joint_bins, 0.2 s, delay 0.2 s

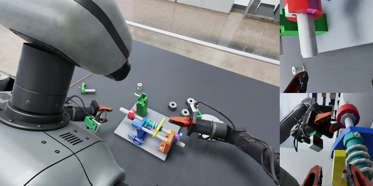R joints 8 136 -98 80 -64 -33, 367 -140 128, -26 97 -1, 7 1 -100, 19. L joints 14 128 -24 104 75 14, 274 121 101, 65 -47 -59, -60 16 -79, 51. Camera 4 -197 696, 57 33 -76, 50 -87 0

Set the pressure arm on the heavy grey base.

142 140 119 117 132 142 56 96 112 121 76 130 116 154
